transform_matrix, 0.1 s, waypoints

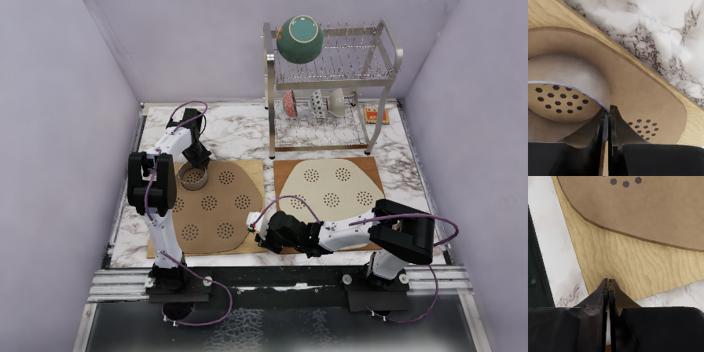R 118 51 31, 19 75 -64, 97 -25 0, 0. L 408 262 51, 24 8 -97, 63 -77 10, 5. Camera -165 40 972, 50 0 -87, -1 -100 0
right matrix: 0.159 0.968 0.194 0.118 0.615 -0.251 0.748 0.051 0.772 0.001 -0.635 0.031; gripper: 0.000
left matrix: 0.735 0.635 0.239 0.408 0.637 -0.767 0.077 0.262 0.232 0.096 -0.968 0.051; gripper: 0.005

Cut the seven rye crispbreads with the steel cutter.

right matrix: 0.184 0.967 0.177 0.111 0.676 -0.255 0.692 0.033 0.714 -0.008 -0.700 0.007
left matrix: 0.527 0.845 0.089 0.392 0.836 -0.535 0.121 0.272 0.150 0.011 -0.989 0.023; gripper: 0.000
